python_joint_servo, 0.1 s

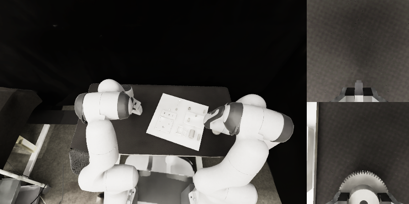R joints -14 19 -1 -147 2 164 42, 421 -365 50, -2 1 -100, -24 -97 0, 33. L joints 5 26 -3 -132 6 158 58, 515 271 47, -2 2 -100, -28 -96 -2, 9. Camera -145 49 1152, 57 4 -82, 7 -100 1
right.servo_j([-0.243, 0.323, -0.026, -2.568, 0.033, 2.865, 0.735])
right.gripper.move(0.033)
left.servo_j([0.095, 0.460, -0.048, -2.308, 0.113, 2.750, 1.019])
left.gripper.move(0.009)

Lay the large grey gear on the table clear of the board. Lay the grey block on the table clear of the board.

right.servo_j([-0.253, 0.359, -0.030, -2.573, 0.034, 2.933, 0.723])
right.gripper.move(0.000)
left.servo_j([0.146, 0.441, -0.064, -2.378, 0.079, 2.823, 1.049])
left.gripper.move(0.000)
